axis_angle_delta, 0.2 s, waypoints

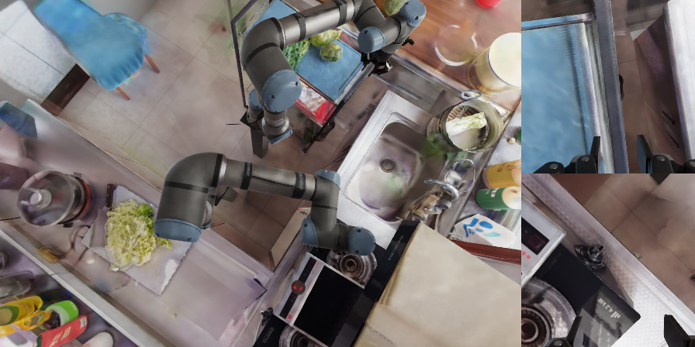R 551 -113 912, 0 0 -100, -70 71 0, 72. L 327 562 932, -1 0 -100, 98 -20 -1, 35. Camera 281 -199 1888, -9 13 -99, 83 56 0

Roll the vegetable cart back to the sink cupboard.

right position: 0.0 0.0 0.0; gripper: 7.2
left position: 0.1 0.0 1.9; rotation: 0.32 -0.09 -0.94 0.1; gripper: 3.6
